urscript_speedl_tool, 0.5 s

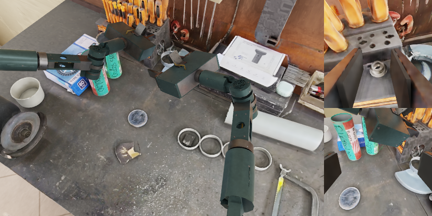R 3 586 543, -59 47 66, 74 0 67, 80. L -55 662 767, 45 45 77, 79 21 -58, 26. Camera 813, 0 83 56, 100 0 0

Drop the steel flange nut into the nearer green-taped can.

speedl(in_tool([0.000, 0.000, 0.000, 0.00, 0.00, 0.00]), a=5) # right
rq_move(0) # right
speedl(in_tool([-0.002, -0.004, 0.003, 0.00, 0.00, 0.00]), a=5) # left
rq_move(172) # left
